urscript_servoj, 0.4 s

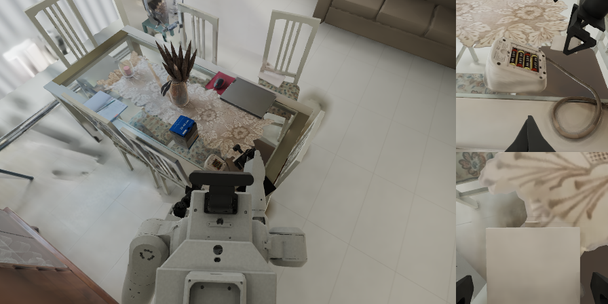R joints -8 5 2 87 68 -43 75, 587 -102 20, 27 29 -92, 73 -68 0, 89. L joints -38 17 -8 -129 4 21 11, 369 125 143, 82 -42 -39, -45 -89 0, 0. Camera -101 -11 1387, 48 0 -88, 3 -100 2
servoj([-0.1344, 0.0907, 0.0348, 1.5253, 1.1915, -0.7588, 1.3069]) # right
rq_move(2) # right
servoj([-0.6689, 0.3014, -0.1348, -2.2535, 0.0713, 0.3647, 0.1926]) # left
rq_move(255) # left

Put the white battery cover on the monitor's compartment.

servoj([-0.1396, 0.0854, 0.0431, 1.5110, 1.1719, -0.7660, 1.2900]) # right
rq_move(1) # right
servoj([-0.6698, 0.2976, -0.1352, -2.2574, 0.0697, 0.3566, 0.1865]) # left
